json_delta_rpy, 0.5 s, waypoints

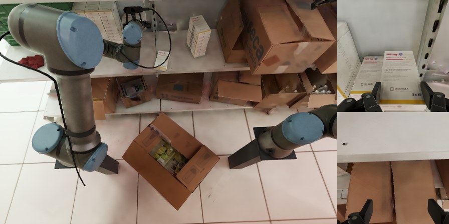R 372 -538 423, 49 1 -87, 0 -100 -1, 88. L 652 167 162, 86 2 -50, 2 -100 0, 67. Camera -210 27 853, 42 0 -91, -4 -100 -1

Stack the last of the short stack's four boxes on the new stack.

{"left": {"position": {"x": 16.7, "y": 25.4, "z": -1.5}, "rotation": {"roll": 0.1, "pitch": 0.2, "yaw": 0.6}, "grip": 0.77}}
